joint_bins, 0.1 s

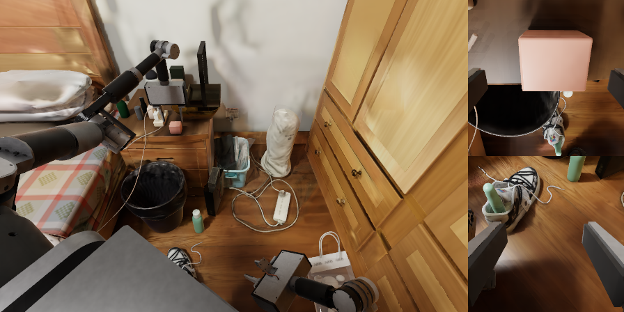R joints 121 -90 -140 -86 48 66 -33, 379 138 376, 7 71 -70, 99 -11 -1, 44. L joints -143 -52 112 -57 -42 104 -31, 667 731 540, 0 -1 -100, 58 -81 1, 72. Torso joints 145. Base. Head 34 43. Camera 128 43 1086, 61 41 -68, 56 -83 0

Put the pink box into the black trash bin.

128 128 128 128 128 128 128 136 129 128 128 128 128 126 128 225 128 128 128 128 128 128
